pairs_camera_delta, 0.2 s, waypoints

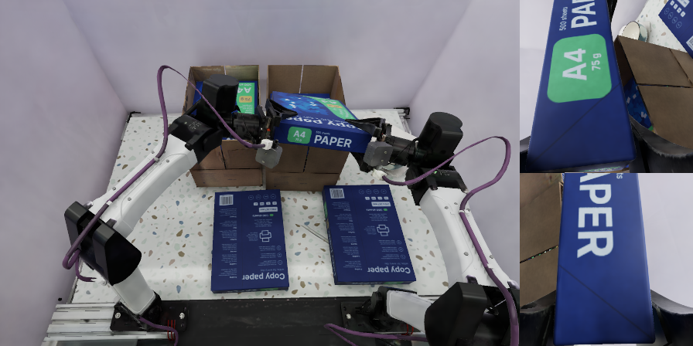R 203 -98 673, -91 -31 29, 14 -87 -47, 48. L 71 -113 666, 96 6 26, -20 82 53, 51. Camera 851, -2 -54 -84

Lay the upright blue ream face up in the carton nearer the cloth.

R: position x=-1 y=-39 z=-15 rotation rx=+3.4 ry=-1.0 rz=-4.2 grip=-42 | L: position x=+1 y=-35 z=+5 rotation rx=-2.8 ry=+8.9 rz=-0.3 grip=-44
